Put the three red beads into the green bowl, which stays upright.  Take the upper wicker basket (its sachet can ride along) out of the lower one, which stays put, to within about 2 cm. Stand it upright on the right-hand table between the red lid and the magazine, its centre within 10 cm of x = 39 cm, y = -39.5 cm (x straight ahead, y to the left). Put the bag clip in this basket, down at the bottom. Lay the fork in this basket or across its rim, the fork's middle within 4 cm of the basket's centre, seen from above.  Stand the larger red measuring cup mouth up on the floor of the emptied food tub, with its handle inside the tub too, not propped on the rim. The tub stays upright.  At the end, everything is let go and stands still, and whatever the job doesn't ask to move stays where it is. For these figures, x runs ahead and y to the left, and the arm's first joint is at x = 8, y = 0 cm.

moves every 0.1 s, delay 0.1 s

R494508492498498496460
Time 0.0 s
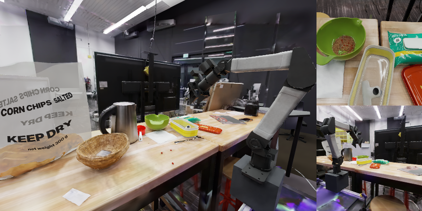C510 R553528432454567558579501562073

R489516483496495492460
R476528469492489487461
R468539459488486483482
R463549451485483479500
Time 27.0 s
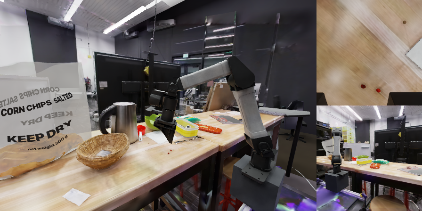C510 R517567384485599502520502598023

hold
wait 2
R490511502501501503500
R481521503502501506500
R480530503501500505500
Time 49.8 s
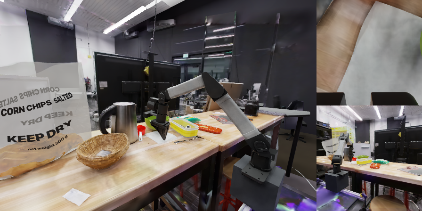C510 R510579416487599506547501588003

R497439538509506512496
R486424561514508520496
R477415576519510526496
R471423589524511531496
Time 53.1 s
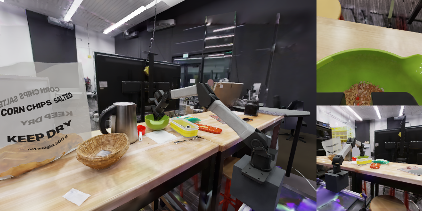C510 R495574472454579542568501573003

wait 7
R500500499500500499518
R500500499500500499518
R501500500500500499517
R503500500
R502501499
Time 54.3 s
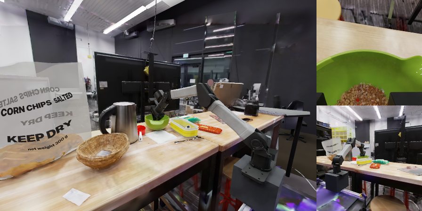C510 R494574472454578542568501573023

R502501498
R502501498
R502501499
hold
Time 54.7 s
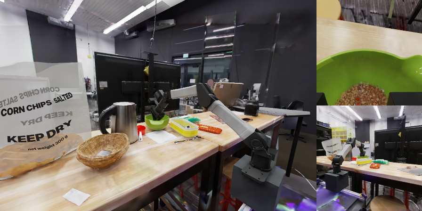C510 R495574472454579542568501573022

hold
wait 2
R506488494
R512476489499500499500
R514459481500500499500
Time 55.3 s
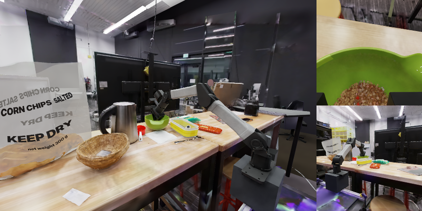C510 R496576470456581540568501573022

R513435476503499501500
R502416469510493505500
R491410462516486507500
R478422446519479507511
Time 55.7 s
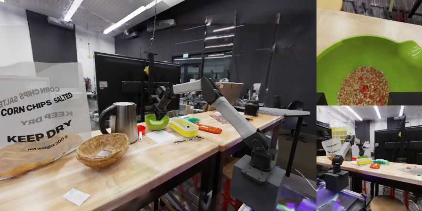C510 R500564464456581539566500575022

R468436437521475507511
R466457429520475505508
R467469427518477504500
R470477428517480504500
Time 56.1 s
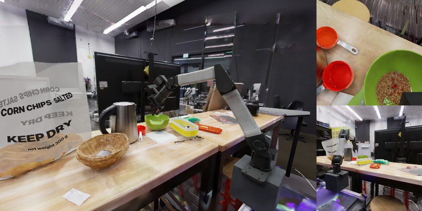C510 R491550437443574536541489590035

R472479430516482505500
R473480430516482506500
R472481429516481507500
R472482428516480507500
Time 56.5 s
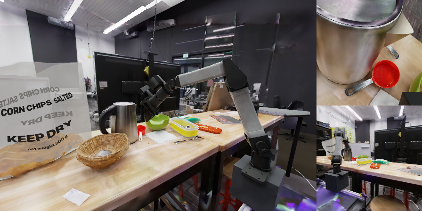C510 R483552410437572529519478596035

R472484428516480507500
R473485428515480506500
R474486428515479506500
R474488428514479505500
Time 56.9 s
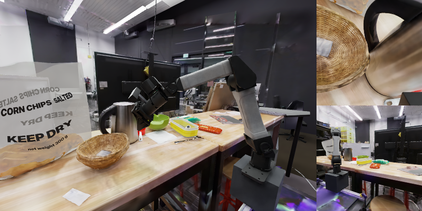C510 R475553383430568520494466594035

R475495428514479504500
R475502430513480502500
R474505432512481501500
R476500444509484503500
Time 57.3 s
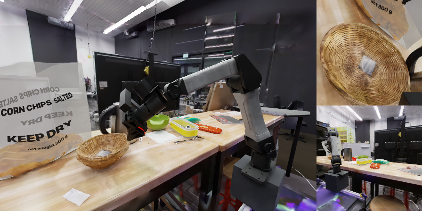C510 R469555358426567509471456585035

R479495456507488504500
R484491472505492505500
R486489482504495505500
R490491490503498504500
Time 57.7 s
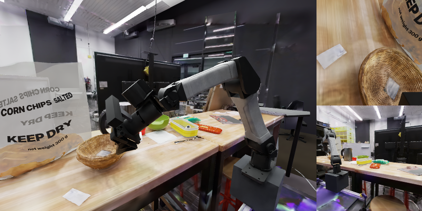C510 R465557345425566503461452579035

R491492493502499504500
R493493495501500503500
R495494495501500503500
R495493496501500503500
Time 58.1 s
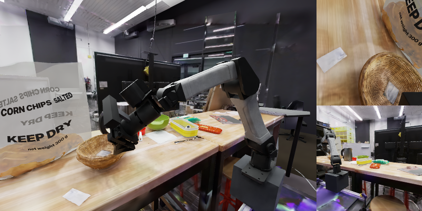C510 R464556343425566503460451578035

R496493497
R496493498
R496494498
R496495498
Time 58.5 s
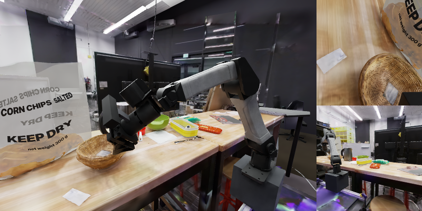C510 R464555343424565504461450577035

R497496498
R497497499
R498497500
R498498500
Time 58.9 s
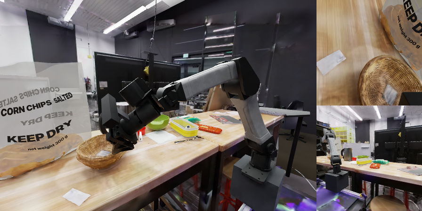C510 R463555343423564504461449577035

hold
hold
hold
hold
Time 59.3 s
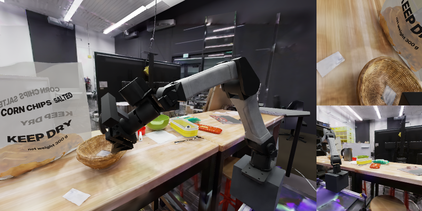C510 R463554343423563504462449577035

hold
R491505496500498499500
R481509493500495498500
R476512493500495499500
R479516495499495498500
R487516500499496497500
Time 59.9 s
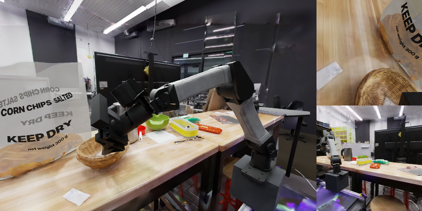C510 R455555340421561502461448576035

R490514502499497498500
R494512507
R495512510
R495512510
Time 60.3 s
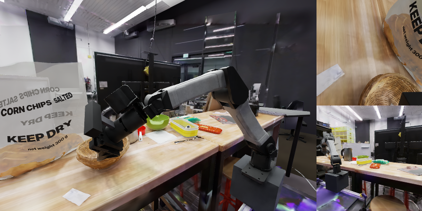C510 R452560340422563500459448575035

R496513509
R499512507499499499500
R501513506
R503514504500499497500
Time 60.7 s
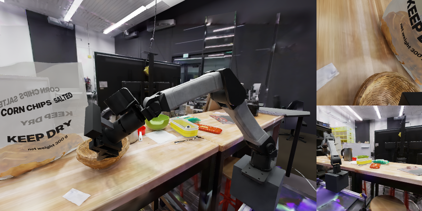C510 R450561343421561501460448576035

R504515503500499496500
R505515503499499496500
R505513503499499496500
R505511503499499497500
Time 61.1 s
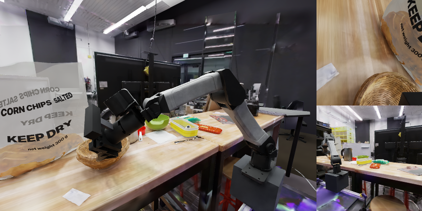C510 R450562343421561501460448575035

R505511503499500497500
R505511503499500497500
R504507502
R502503501
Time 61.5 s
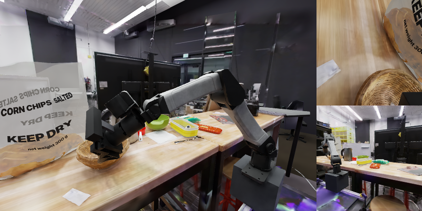C510 R451564344423563501459449575035

hold
hold
hold
R501500499500500500464
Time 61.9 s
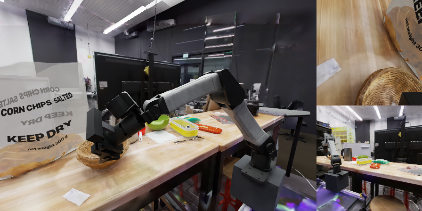C510 R451565344423563500458449575035

R501500499500500500464
R501500499500500500479
hold
R500498500
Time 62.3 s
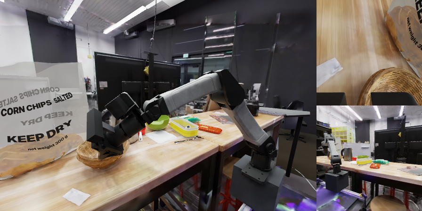C510 R451565343423564500458450576003

R500498500
hold
R500498500
hold
hold
R500498500
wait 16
R504487499501501498497
R509476498501501497497
R511460497501501497497
R510444494
R512430495500502502497
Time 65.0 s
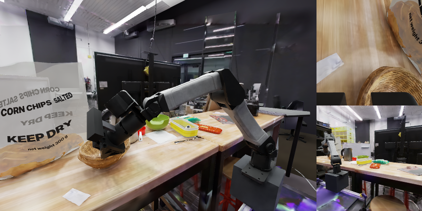C510 R454562344427568502456451575003

R516422498500504505497
R533425511500511505497
R547432522500517504497
R563442532500521501497
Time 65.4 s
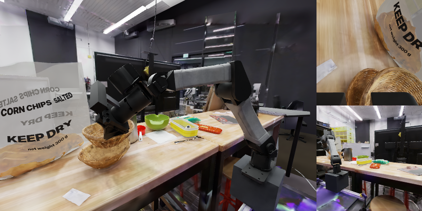C510 R459544344424565505462450578003

R573453537501522499497
R577461538501522497497
R577465539501521497497
R575468540500521497497
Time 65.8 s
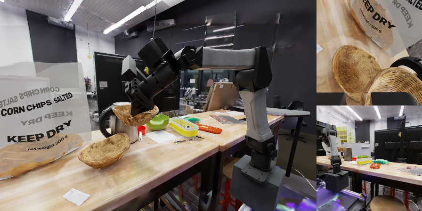C510 R483526356426564522481450584003

R575470542500521497497
R574478548500521498497
R573485552500521498497
R570497555500521497497
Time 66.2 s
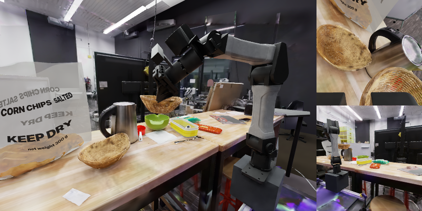C510 R505516369432564535499451587003

R564502556499519498497
R558511557499518499497
R553516558499516499497
R549519557499515500497
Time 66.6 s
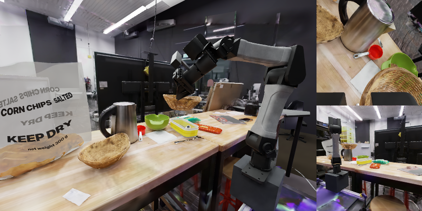C510 R527519390443566549518451586003

R543518555500513502497
R540517555500511503497
R538515557501510503497
R538513560502510504497
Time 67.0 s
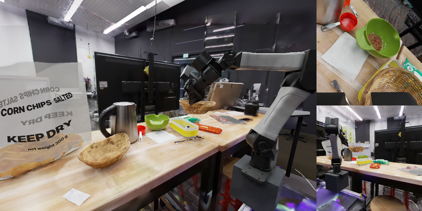C510 R543527407455567559533452581003

R537512561503509504497
R538512562503509503497
R538511564504510503497
R540511566505511502497
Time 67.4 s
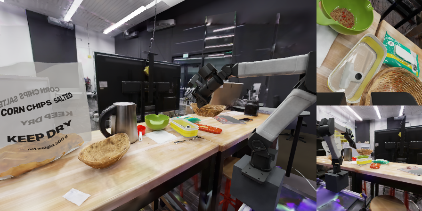C510 R562534428468567567550452572003

R541514568505511501497
R544519569504512500497
R546520569503513500497
R548520568503514500497
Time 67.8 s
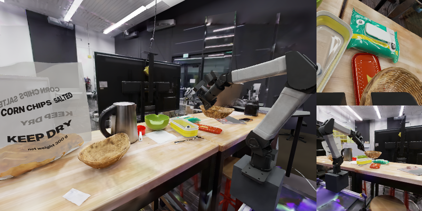C510 R583542450486567573566452557003

R548519568503514499497
R548515569504514500497
R548509572506515500497
R539507566508513500497
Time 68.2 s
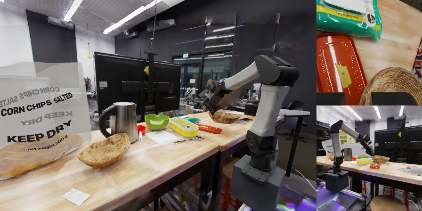C510 R602554467503571570576453545003

R531509558508511500497
R519513542507506500497
R511517532506502500497
R505516522504500500497
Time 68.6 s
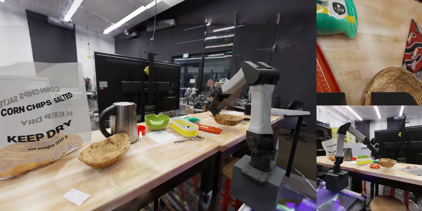C510 R610561478510570571579452537003

R504516515
R502517507500499500497
R501518503498499500497
R500513504
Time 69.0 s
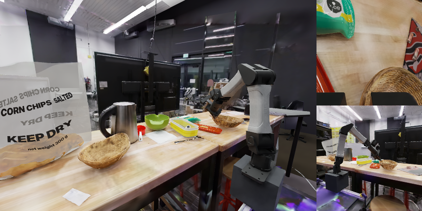C510 R611565480511569571580451535003

R500509505
R500507505
R500507505
R500507505
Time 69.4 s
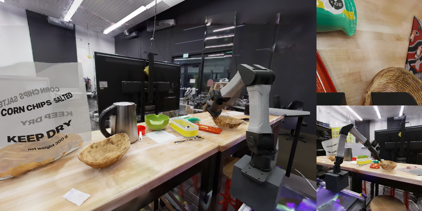C510 R611566480511570571580451535003

R500506505
R500503503
R499500503
R499497503
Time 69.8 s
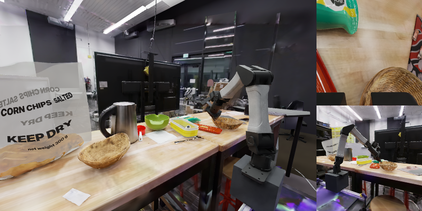C510 R611568481511570570580452536003

R499498502
R500498501
R500498501
R500498501
R500498501
R500498501
hold
hold
R500498501
hold
R500498501
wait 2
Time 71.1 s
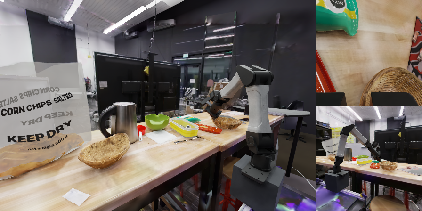C510 R611568482510570571580452536003

hold
R500500499500500500533
R500500499500500500533
R500500499500500500528
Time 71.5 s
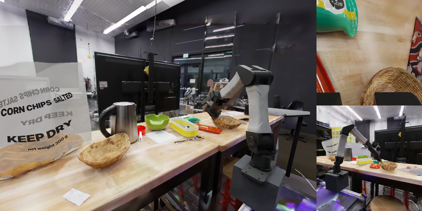C510 R611567482510570571580451536029

R500500499500500500506
hold
hold
hold
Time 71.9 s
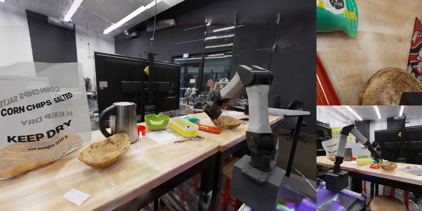C510 R611567482510570571579451536035

hold
R496493493498504500500
R491485487497508501500
R481478477498519505500
R470472470499528510500
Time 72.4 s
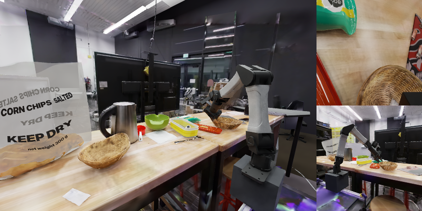C510 R610566480514571569582452533035

R456474461501537515522
R450479455501543518522
R448489449500546520513
R449496446498546521500
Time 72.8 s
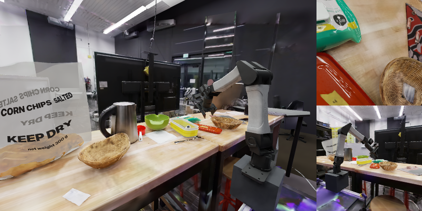C510 R590557472523572565594466504059

R451500446496546521500
R452504446495546520500
R451508446493545519500
R451510445491545518500
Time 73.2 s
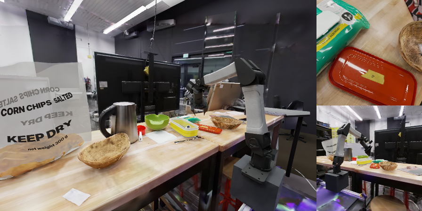C510 R569553460528578556594490468058

R455507449491541515500
R459504454492537513500
R468504460493529510500
R475504467493522508500
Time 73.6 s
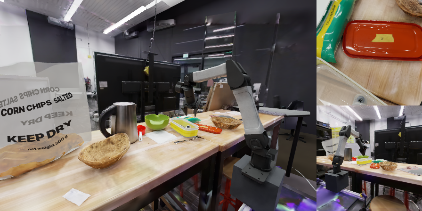C510 R552552449530585543580502440058

R485505475494516504500
R490505482494511502500
R494506486495507501500
R495506488496504500500
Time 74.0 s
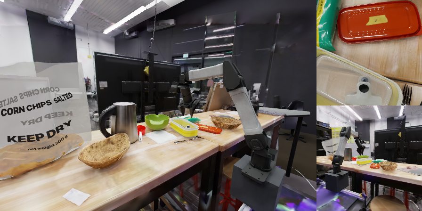C510 R548552445531587538573505431058

R497506490496502500500
R497506492496502499500
R498506493496501499500
R498506493496501499500
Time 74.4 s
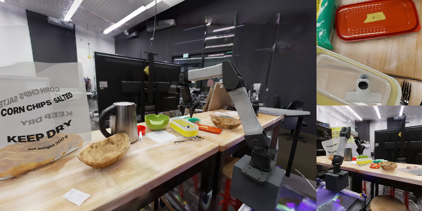C510 R548552444531587537571505430058

R499506493496501499500
R499506493496501499500
R499505494497500499500
R499503496
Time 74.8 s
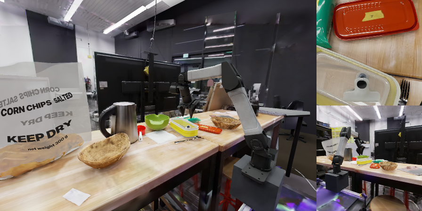C510 R548553443532588535571503429058

R499501498
hold
hold
hold
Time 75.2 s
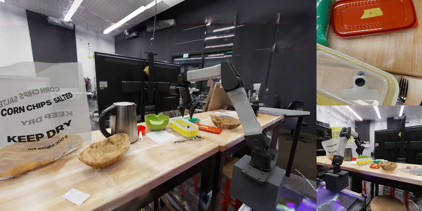C510 R547553442532588534571502429058

R497510511503500503500
R494520523506499505500
R497532527505500505500
R502537527504500503500
R506536524
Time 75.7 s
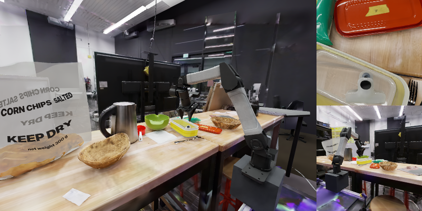C510 R546559445530588536571505429058

R508534519501500500500
R507529514
R507525511500499500500
R508521507
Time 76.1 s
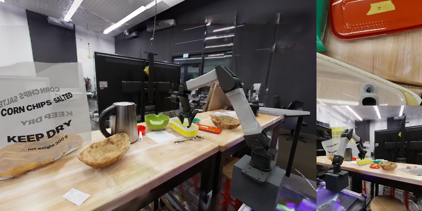C510 R549570450531588536570505428058

R509519505499499499500
R508515503
R508513501499500498500
R507509501
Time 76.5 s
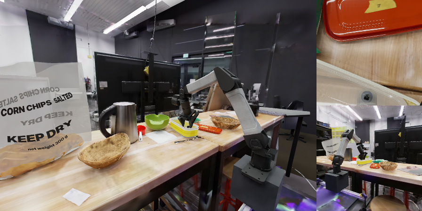C510 R551574450531588535570503428058

R506507501
R505506501
R505505502
R505505502
R505505502
R505505501
